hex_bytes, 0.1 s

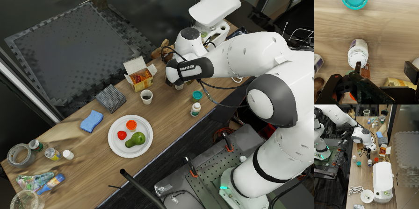R 89 928 613, -7 100 6, -71 -1 -70, 72. Camera 1046, 0 89 46, 100 1 0

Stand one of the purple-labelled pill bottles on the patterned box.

81B7C28087FD7F87E21FA
